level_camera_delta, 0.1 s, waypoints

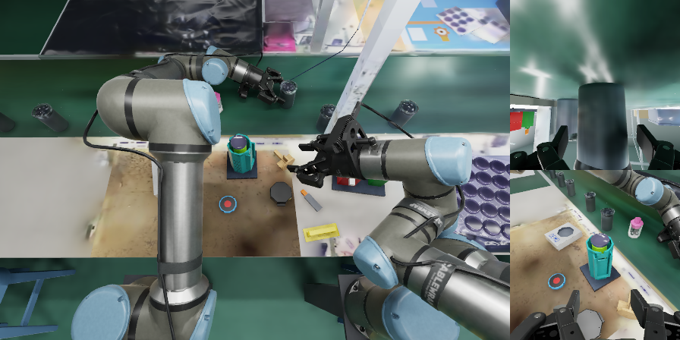R 101 529 273, -67 64 37, 49 1 87, 64. L 116 713 647, 90 37 -22, 24 0 97, 84. Camera 749, -1 91 41, 100 1 0

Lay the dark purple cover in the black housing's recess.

R491502505500501500500 L493497501500499500501
